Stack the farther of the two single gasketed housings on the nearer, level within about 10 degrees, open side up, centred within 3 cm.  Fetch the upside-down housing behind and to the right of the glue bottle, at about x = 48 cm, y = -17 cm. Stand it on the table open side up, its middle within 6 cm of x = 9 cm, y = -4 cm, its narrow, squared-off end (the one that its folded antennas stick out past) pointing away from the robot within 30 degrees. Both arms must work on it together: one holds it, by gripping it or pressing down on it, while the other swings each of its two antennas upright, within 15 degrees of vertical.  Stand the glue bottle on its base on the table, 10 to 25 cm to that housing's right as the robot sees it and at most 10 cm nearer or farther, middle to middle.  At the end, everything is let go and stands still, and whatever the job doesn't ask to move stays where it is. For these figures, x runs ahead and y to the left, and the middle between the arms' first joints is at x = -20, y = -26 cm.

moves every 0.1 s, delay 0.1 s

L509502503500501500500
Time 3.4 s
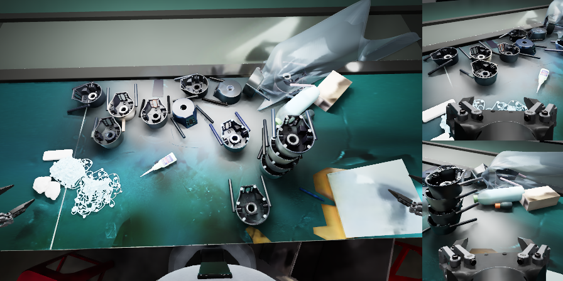C567 R640656284460558571587500549090e622629158 L358657277539558571588497453090e382628151

L517504505500503501500
L536507510500506502489e499490497
L550510514500508503489e498488497
L564515516498511503482
L570515518498511503488
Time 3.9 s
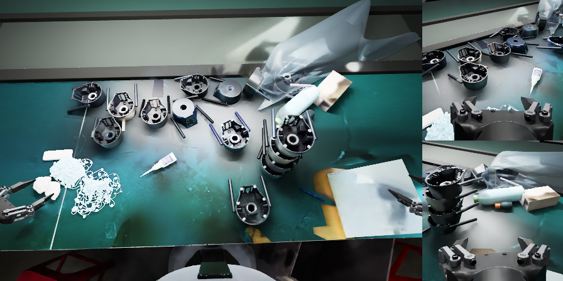C567 R640656284460558571587500549090e622629158 L373660282543560568584500446079e381625151

L573514519499511504483
L573514518500512504488
L572514518499512503483e482488523
L571514518499512503488e478483531
L571516516499512503483
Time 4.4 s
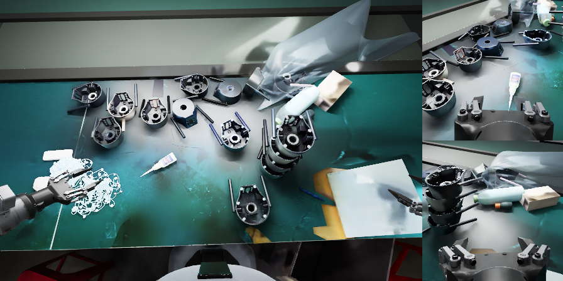C567 R640656284460558571587500549090e622629158 L410668295551565557572505430051e374621162

L571516515498512503489
L571515516498512504483
L571514516499512504488
L570516515499511503493
L569516515499511504500
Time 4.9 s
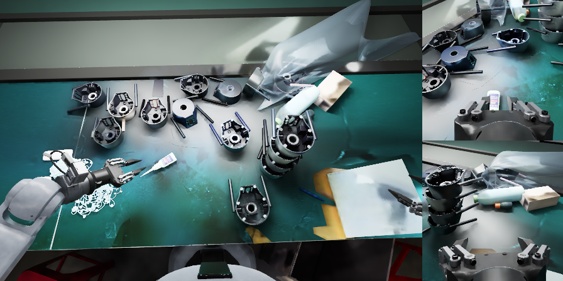C567 R640656284460558571587500549090e622629158 L445675306556569546557508418030e364608193

L568517515498512504500
L567517515498512504500
L564518517498511505500
L566516518499511504500
L566515520500511504500
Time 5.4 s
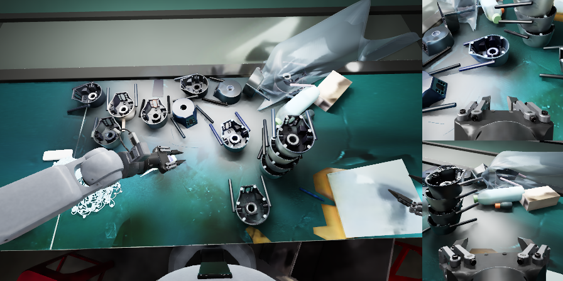C567 R640656284460558571587500549090e622629158 L477683314559573533541509409030e369592235

L565516520499510504500
L566514521499510504500
L566514522500510504500
L561513521500509503500
L555512519500508503500
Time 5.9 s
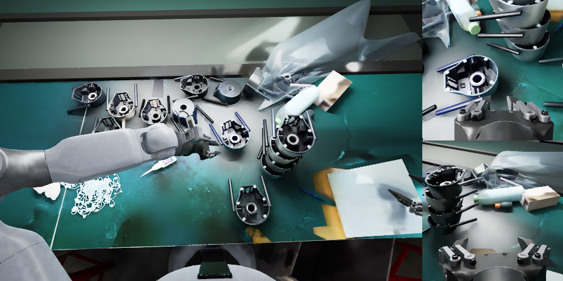C567 R640656284460558571587500549090e622629158 L510690324559578521522509403030e394589269

L539509515500505502500
L526505511500504501500
L511503507
L504500504e507496502
hold
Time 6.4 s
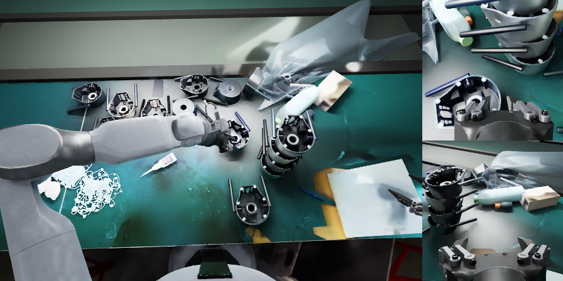C567 R640656284460558571587500549090e622629158 L525693330559580516514509401030e410592280

hold
hold
hold
L504508501
L508516501
L510527500
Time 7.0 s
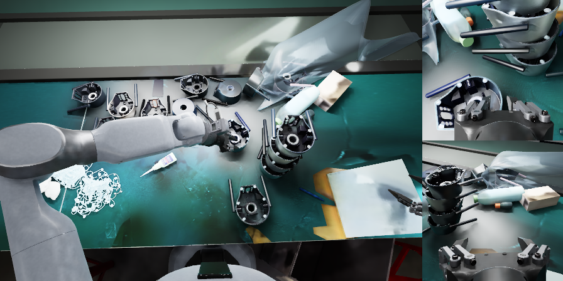C567 R640656284460558571587500549090e622629158 L527695330559579516514510401030e412592281

L510531502
L506525501
L503517501
L502508502500500500469
L501504501500500500469
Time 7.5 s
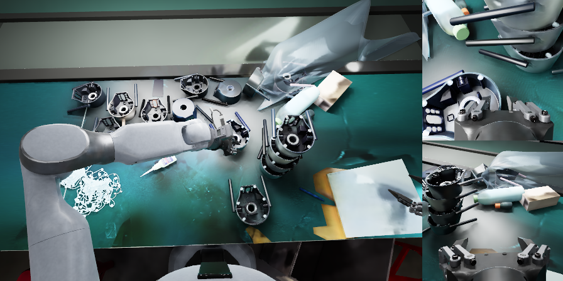C567 R640656284460558571587500549090e622629158 L530706331559579516514509401019e417598284

L499501500500500500481
L499501499500500500495
L500501499500500500495
L500501499500500500495
L499494498
L499487496
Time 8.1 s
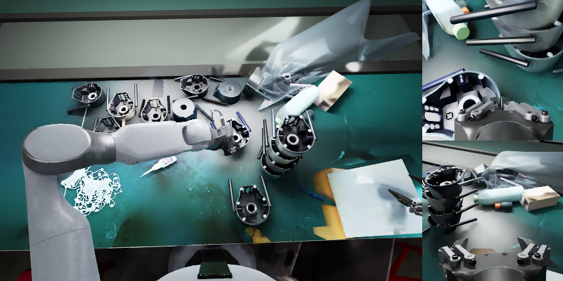C567 R640656284460558571587500549090e622629158 L530706331559579516514509401005e417598284

L497472492
L496460488
L490459476499506500495
L484464465498510501495
L474476456497515502495
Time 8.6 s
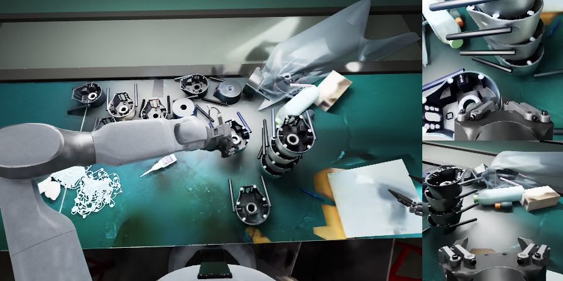C567 R640656284460558571587500549090e622629158 L526692322559580511509507401005e410590280

L468485448496520502495
L466491445496522502495
L467491444497524502495
L471491441500528499495
L474492440502530497495
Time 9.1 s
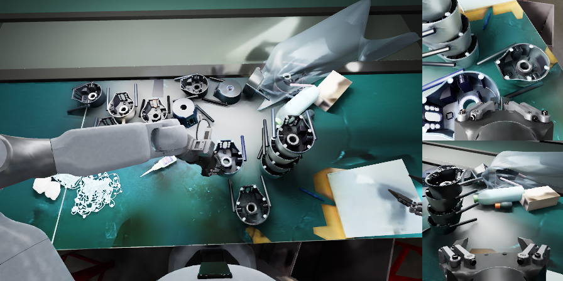C567 R640656284460558571587500549090e622629158 L511686294555582483469502405005e400580271

L478493442502529496495
L482493446502528495495
L487494462502521496495
L492496475501513498495
L497497489501506499495e496504498
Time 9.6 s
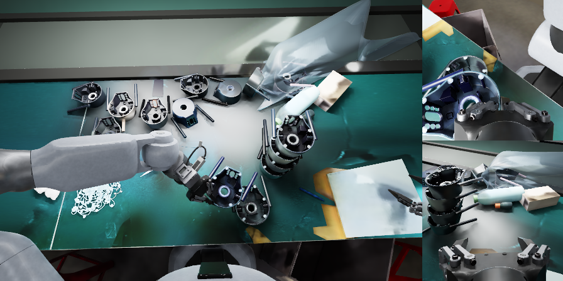C567 R640656284460558571587500549090e622629158 L503683269548579462430508429005e394577266

L499498496e496505499
hold
hold
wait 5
L511502497
L522503493
